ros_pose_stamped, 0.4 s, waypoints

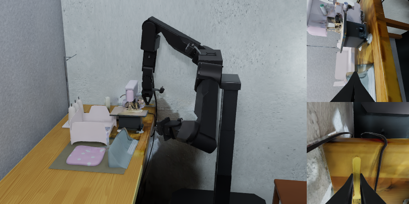R 362 -298 54, 0 -4 -100, -5 100 -4, 11. L 250 151 91, 73 -64 -25, -29 4 -95, 0. Camera 40 1715 805, 13 -93 -34, -99 -14 0
right_pose: {position: {x: 0.3618, y: -0.2984, z: 0.0535}, orientation: {x: -0.027, y: 0.999, z: -0.018, w: 0.001}}
right_gripper: {position: 0.0110}
left_pose: {position: {x: 0.2498, y: 0.1507, z: 0.0908}, orientation: {x: -0.385, y: 0.690, z: -0.578, w: 0.205}}
left_gripper: {position: 0.0000}

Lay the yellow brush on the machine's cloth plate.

right_pose: {position: {x: 0.2400, y: -0.2423, z: 0.1131}, orientation: {x: -0.129, y: 0.992, z: -0.001, w: -0.002}}
right_gripper: {position: 0.0000}
